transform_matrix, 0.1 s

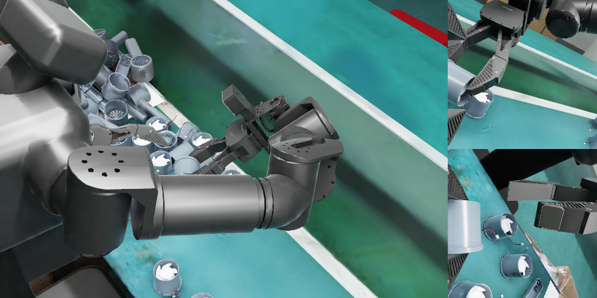R 309 13 126, -73 38 -57, 57 80 -18, 55. L 250 29 183, 73 -53 -43, -63 -28 -73, 79. Camera -176 -736 1137, 42 54 -72, 79 -61 0
right matrix: -0.387 0.568 -0.726 0.309 0.456 0.803 0.385 0.013 0.801 -0.182 -0.570 0.126; gripper: 0.055
left matrix: -0.267 -0.628 0.731 0.250 -0.801 -0.277 -0.531 0.029 0.536 -0.727 -0.429 0.183; gripper: 0.079

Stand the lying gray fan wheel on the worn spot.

right matrix: -0.269 0.631 -0.728 0.307 0.503 0.736 0.452 0.009 0.821 -0.244 -0.515 0.129; gripper: 0.041
left matrix: -0.267 -0.628 0.731 0.250 -0.802 -0.276 -0.530 0.029 0.535 -0.728 -0.430 0.182; gripper: 0.080
